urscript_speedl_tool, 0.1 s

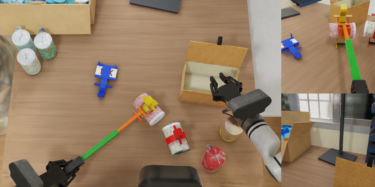R 222 1086 431, -34 44 83, 93 0 38, 23. L -205 1220 201, 62 59 51, 63 0 -77, 23. Camera 1324, 0 94 34, 100 0 0

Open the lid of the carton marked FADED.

speedl(in_tool([0.000, 0.000, 0.000, 0.00, 0.00, 0.00]), a=5) # right
rq_move(165) # right
speedl(in_tool([-0.040, 0.005, -0.054, 0.00, 0.00, 0.00]), a=5) # left
rq_move(255) # left
